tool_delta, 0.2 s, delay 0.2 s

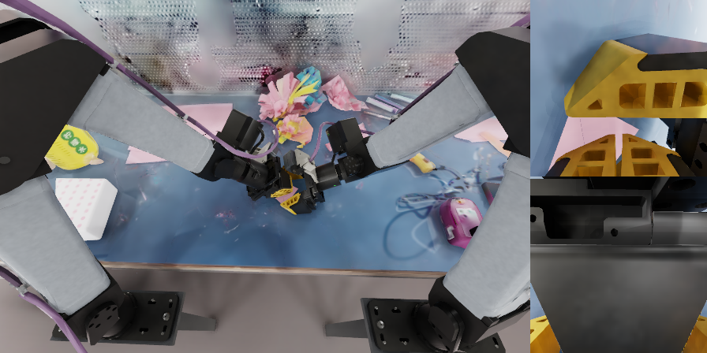R 39 449 283, -88 47 -4, -5 0 100, 70. L 48 443 284, 76 64 5, 64 -77 3, 0. Camera 461, -1 81 59, 100 2 0

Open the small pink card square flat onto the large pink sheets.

R500500500500500500499 L497491501504499499500
